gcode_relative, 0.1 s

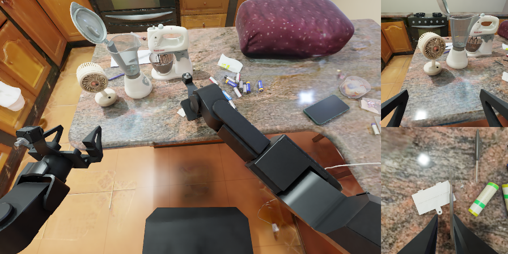R 566 20 21, 37 21 -90, 46 -89 -2, 20. L 426 314 144, 98 -4 -21, -4 -100 1, 99. Base. Camera 217 26 521, 49 1 -87, -1 -100 -1

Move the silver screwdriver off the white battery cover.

T1 G91 G1 X0.1 Y-1.0 Z-1.5 A-0.3 B0.1 C0.0 S19.7
